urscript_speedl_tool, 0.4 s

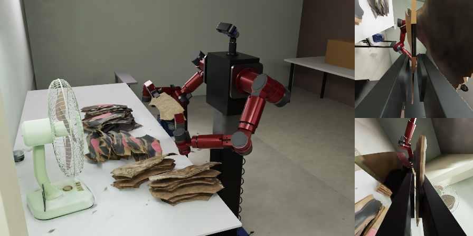R -118 577 1952, 33 1 -95, -45 -88 -17, 3. L 2 619 1666, -12 -19 98, -5 -98 -20, 10. Camera 924, 0 34 94, 100 0 0

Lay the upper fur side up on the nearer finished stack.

speedl(in_tool([0.000, -0.008, 0.000, 0.00, 0.00, -0.16]), a=5) # right
rq_move(253) # right
speedl(in_tool([0.001, 0.010, 0.002, -0.01, -0.07, -0.09]), a=5) # left
rq_move(229) # left
